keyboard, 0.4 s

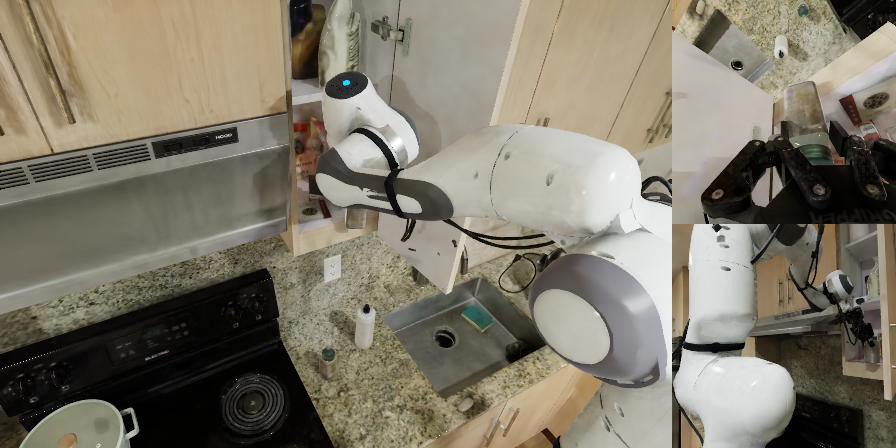R 54 538 788, 11 90 42, -97 -1 26, 49. Camera 1282, 1 61 79, 100 -1 0

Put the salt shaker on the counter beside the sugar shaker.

> a1 f30 s32 q8 x40
